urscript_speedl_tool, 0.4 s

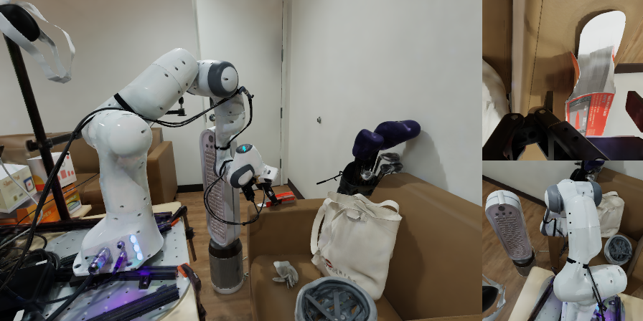R 137 524 1026, 39 85 35, -28 -25 93, 73. Camera 563, -1 30 95, 100 4 0

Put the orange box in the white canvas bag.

speedl(in_tool([0.000, 0.002, 0.000, 0.00, -0.01, -0.02]), a=5)
rq_move(161)
